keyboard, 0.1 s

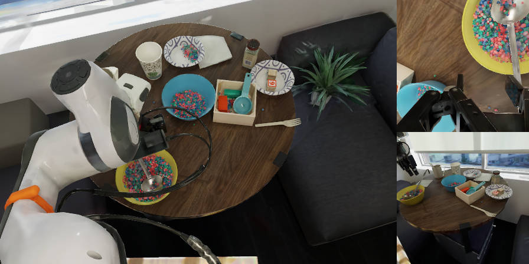R -130 692 327, 19 97 14, -94 23 -25, 56. Camera 861, 0 89 45, 100 0 0

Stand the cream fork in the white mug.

> d7 w3 e2
